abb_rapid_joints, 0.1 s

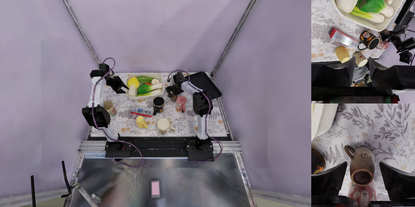R joints 19 124 95 -37 -5 -11, 451 -144 51, 36 22 -91, 51 -86 0, 87. L joints 5 100 105 -76 28 -36, 354 244 258, 33 -44 -84, 49 -68 55, 36. Camera -181 11 972, 51 1 -86, 1 -100 -1
T_ROB_R: MoveAbsJ [18.6,123.8,94.7,-37.2,-5.1,-11.3], vmax, fine, tool0;
T_ROB_R: g_MoveTo 87.2;
T_ROB_L: MoveAbsJ [5.4,100.0,105.0,-76.4,28.1,-35.6], vmax, fine, tool0;
T_ROB_L: g_MoveTo 35.6;

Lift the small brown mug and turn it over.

T_ROB_R: MoveAbsJ [18.8,123.6,94.8,-37.4,-5.0,-11.3], vmax, fine, tool0;
T_ROB_L: MoveAbsJ [2.7,100.0,101.8,-67.4,41.0,-49.7], vmax, fine, tool0;
T_ROB_L: g_MoveTo 36.4;
